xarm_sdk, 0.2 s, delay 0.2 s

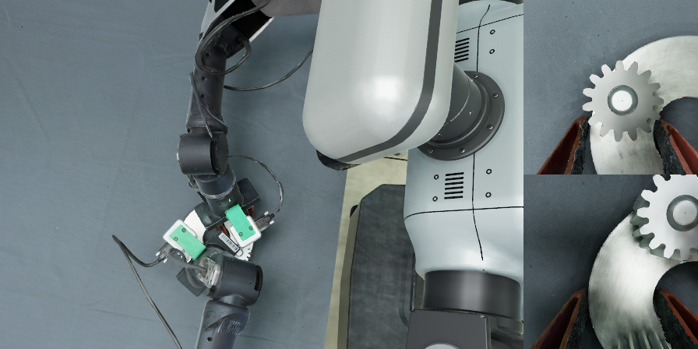R 278 29 16, -21 23 -95, 77 64 -1, 44. L 333 105 14, 39 -25 -89, -53 -85 1, 44. Camera 197 242 991, 5 -30 -95, -99 -15 0
right.set_servo_cartesian([278.0, 29.3, 15.7, -179.2, -18.2, 129.7])
right.set_gripper_position(416)
left.set_servo_cartesian([332.6, 104.7, 14.0, 179.7, -27.5, -32.0])
left.set_gripper_position(412)

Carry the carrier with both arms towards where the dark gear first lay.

right.set_servo_cartesian([280.5, 26.7, 41.2, -179.5, -17.8, 129.3])
right.set_gripper_position(191)
left.set_servo_cartesian([333.9, 106.1, 38.7, 179.9, -27.9, -32.0])
left.set_gripper_position(183)
